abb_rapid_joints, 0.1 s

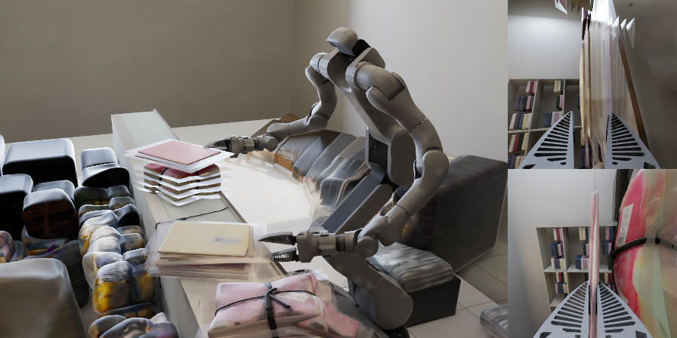R joints -78 -23 45 -71 93 -57 44, 411 -510 191, 98 19 7, 6 2 -100, 11. L joints 86 33 -7 -87 75 -30 32, 427 263 81, 87 -47 -15, -13 7 -99, 59. Camera 987 1682 918, -33 -88 -34, -94 35 0
T_ROB_R: MoveAbsJ [-78.3,-22.6,44.7,-71.0,92.7,-56.9,44.0], vmax, fine, tool0;
T_ROB_R: g_MoveTo 10.5;
T_ROB_L: MoveAbsJ [85.9,32.9,-7.2,-86.8,74.8,-30.2,31.8], vmax, fine, tool0;
T_ROB_L: g_MoveTo 59.2;

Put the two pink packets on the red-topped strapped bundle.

T_ROB_R: MoveAbsJ [-76.8,-26.1,44.5,-64.6,90.4,-56.7,46.1], vmax, fine, tool0;
T_ROB_R: g_MoveTo 0.0;
T_ROB_L: MoveAbsJ [85.7,33.1,-7.1,-86.6,75.1,-30.1,32.1], vmax, fine, tool0;
T_ROB_L: g_MoveTo 60.3;
